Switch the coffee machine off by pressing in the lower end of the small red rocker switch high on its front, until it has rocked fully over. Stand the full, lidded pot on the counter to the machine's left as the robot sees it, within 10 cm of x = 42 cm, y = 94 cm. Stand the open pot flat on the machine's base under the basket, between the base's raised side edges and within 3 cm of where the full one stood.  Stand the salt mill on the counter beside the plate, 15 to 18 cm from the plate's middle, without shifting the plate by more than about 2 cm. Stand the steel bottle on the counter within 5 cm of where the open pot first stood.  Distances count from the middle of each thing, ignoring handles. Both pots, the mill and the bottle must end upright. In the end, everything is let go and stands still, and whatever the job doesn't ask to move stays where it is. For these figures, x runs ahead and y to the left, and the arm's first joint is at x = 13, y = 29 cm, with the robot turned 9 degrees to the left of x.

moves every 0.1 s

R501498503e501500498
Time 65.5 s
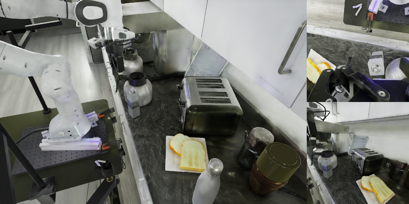C541 R461623431502596472456526586088e347551409

R504493510500499497500e503499492
R507485522499499493500e507499483
R511475538500498489500e512498473
R512464553500497484500e518497464
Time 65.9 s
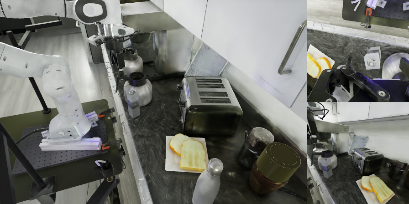C541 R463621438507596473456528586088e349551405

R510455566502497481500e525496457
R505448577504497478500e532495454
R496442586507496477500e539494454
R486438592511496477500e546493456
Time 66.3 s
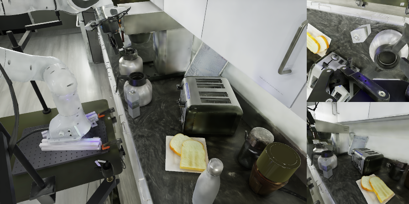C541 R462607461528594479458531585088e357550391

R474436594515496478500e551493460
R463435593518496481500e555492465
R453435588521495484500e557492472
R446437581522495487500e557491479
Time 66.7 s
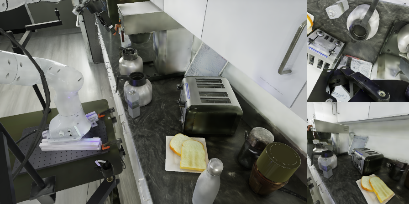C541 R449589488546589500458522588088e372549379

R442441571522496490500e554492485
R443446559521496493500e549492491
R448453547519497495500e542493496
R458462535515498497500e533494500
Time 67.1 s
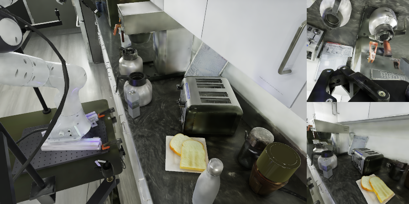C541 R431574505551584521454506588088e386548375

R472473524511499498500e522494503
R487483515506500499500e512495504
R497490509503501499500
R502494506
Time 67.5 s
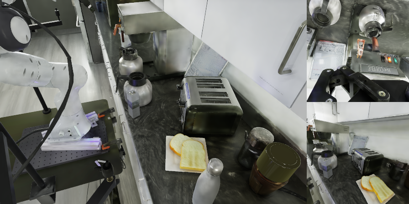C541 R425570508550582527452500588088e391548374

R503495505
R503495504
R503494504
R503495504
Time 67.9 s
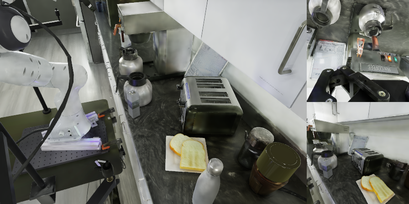C541 R426569509551582527453500588088e391548375

R502496503
R501498502
hold
hold
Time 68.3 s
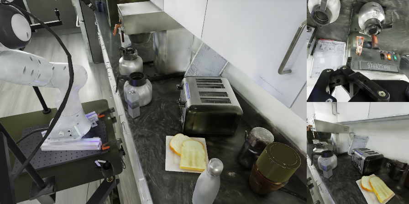C541 R426568510551581527453500588088e391547376

hold
hold
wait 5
R502506506500501498460
R505512513501502497460
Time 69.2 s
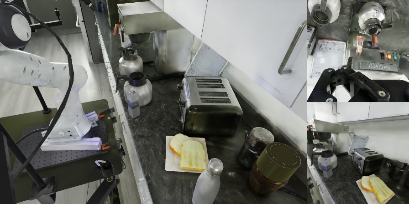C541 R426568510552581528454500589081e391546376

R509524527502504495460
R512534537502506493460
R515541544502508492460
R518543547502508491460
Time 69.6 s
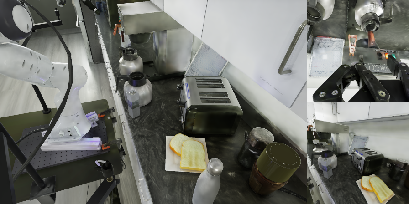C541 R429576520558577528458499591045e390543383

R520542548502508491460
R521540547502508491460
R522538545502508491469
R523536544503508492477
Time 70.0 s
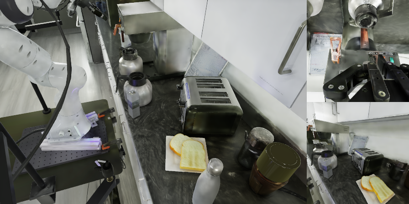C541 R435588533566570525465500594009e388536397

R525532543503507493486
R527528542502506494495
R527519535502505495500
R526513529501504497500
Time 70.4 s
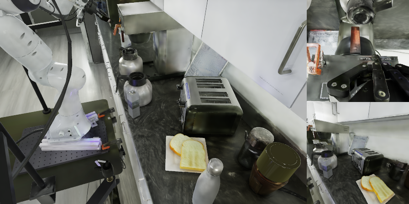C541 R442596543572566523470500595000e388533410

R518506519
R510501512
R504499507
R501498504
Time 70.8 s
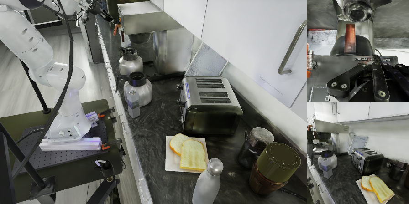C541 R445597547573565521472500596000e389532416

R501499502
hold
R505500502
R508500503
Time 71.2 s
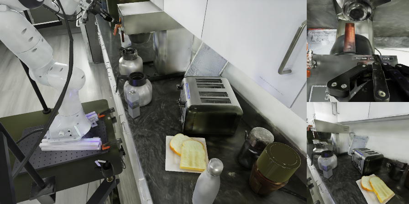C541 R446597547573565522472500596000e389532416

R511500504
R512501504
R509501504
R506501503
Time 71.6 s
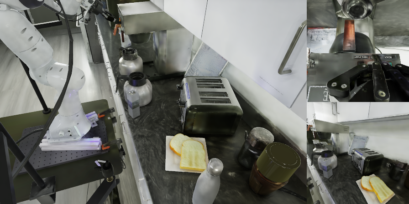C541 R448597548573565521472500596000e389532417

R504500502
R503500502
R503500501
R503500501
R494499497
R484498494
R468490485500499500540
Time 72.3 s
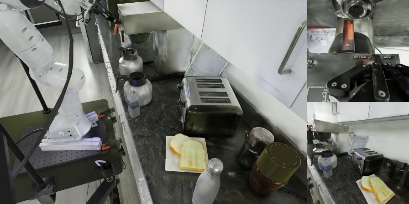C541 R448597549573565522472499596001e389532417

R454483475500499500540
R452480469499500500540
R456482465499501501540
R470490469498502501533
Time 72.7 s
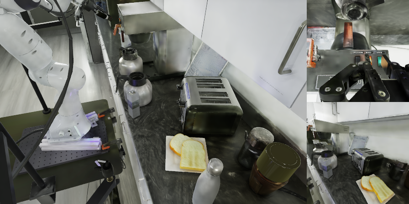C541 R437590546574563524470498595032e387533411

R482499474498502502525
R490505479497501502517
R492507482497501502508
R492507484497501502500
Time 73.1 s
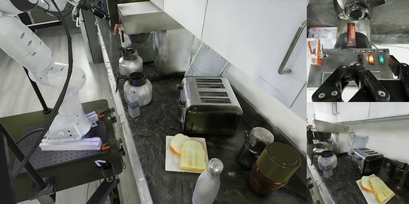C541 R435590544574563524471498596053e386533408

R492506484497501502500
R493504486497501502500
R494502489
R496500494
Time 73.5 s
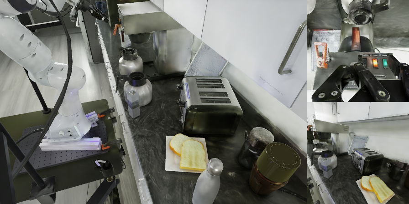C541 R434591540573565522471500596053e386534407

R499500498
hold
R501501502
R501501502
R501500502
R501500502
R501500502
R501500502
R501500502
R501500502
R504509505500504502500
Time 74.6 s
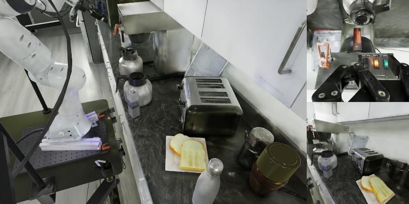C541 R433591539573565522471500596053e386534406

R508517507501508505500
R514533513501517509500
R519545518502524511500
R522554524501530512500
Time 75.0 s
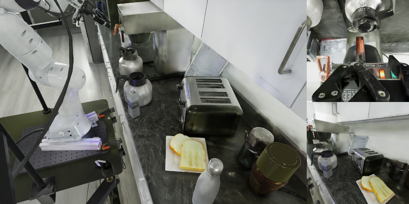C541 R437600540570570511486499599053e388532415

R521558529501533512500
R519558532501535510500
R517556534501536508500
R513552535500537505500
